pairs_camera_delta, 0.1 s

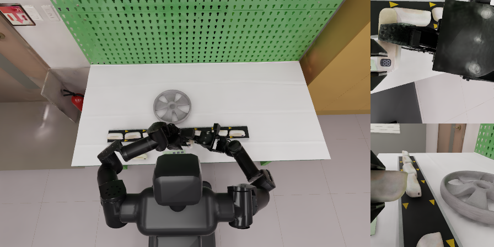R 46 102 1357, -82 -9 56, 48 43 77, 38. L 9 123 1291, 49 42 77, -18 91 -38, 19. Camera 1427, 1 -40 -92

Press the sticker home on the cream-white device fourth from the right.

R: position x=+2 y=+1 z=+2 rotation rx=-0.1 ry=+0.3 rz=-0.1 grip=-38 | L: position x=-1 y=-3 z=-3 rotation rx=+0.2 ry=+0.1 rz=+0.0 grip=+1
